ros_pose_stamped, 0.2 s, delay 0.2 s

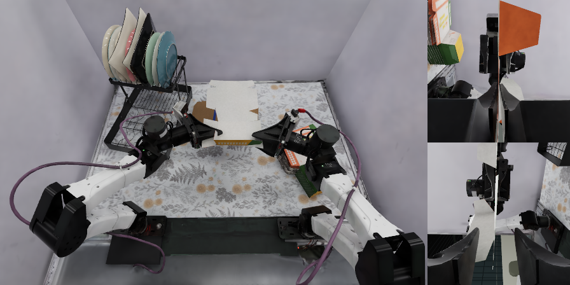R 216 -102 289, 42 91 0, 0 0 -100, 43. L 236 14 291, 42 -91 -1, 2 0 100, 2. Camera -140 6 849, 52 3 -86, 2 -100 -2
right_pose: {position: {x: 0.2160, y: -0.1020, z: 0.2887}, orientation: {x: -0.690, y: 0.153, z: -0.154, w: 0.690}}
right_gripper: {position: 0.0426}
left_pose: {position: {x: 0.2359, y: 0.0138, z: 0.2910}, orientation: {x: 0.693, y: 0.159, z: 0.144, w: 0.688}}
left_gripper: {position: 0.0017}

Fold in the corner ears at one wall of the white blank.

right_pose: {position: {x: 0.1962, y: -0.1432, z: 0.2743}, orientation: {x: -0.677, y: 0.213, z: -0.195, w: 0.676}}
right_gripper: {position: 0.0440}
left_pose: {position: {x: 0.2520, y: 0.0335, z: 0.2908}, orientation: {x: 0.695, y: 0.143, z: 0.128, w: 0.693}}
left_gripper: {position: 0.0000}
